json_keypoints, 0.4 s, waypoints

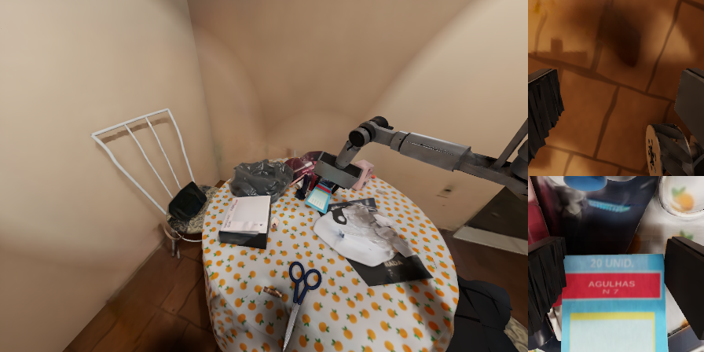R 934 -243 41, 42 0 -91, -47 -85 -22, 61. L 403 448 -398, 23 1 -97, -2 -100 -1, 72. Base. Camera 364 0 510, 80 1 -60, 2 -100 0
{"right": {"points": [883.1, -242.9, 149.5, 952.8, -208.1, 49.6, 914.6, -277.2, 31.7]}, "left": {"points": [375.8, 447.1, -280.9, 402.2, 402.0, -398.3, 404.3, 494.0, -397.1]}, "base": [0.0, 0.0, 0.000]}

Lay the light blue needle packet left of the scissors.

{"right": {"points": [848.1, -225.5, 210.7, 907.8, -209.8, 105.9, 887.5, -243.1, 97.0]}, "left": {"points": [375.9, 447.1, -280.8, 402.3, 402.0, -398.2, 404.5, 493.9, -397.1]}}
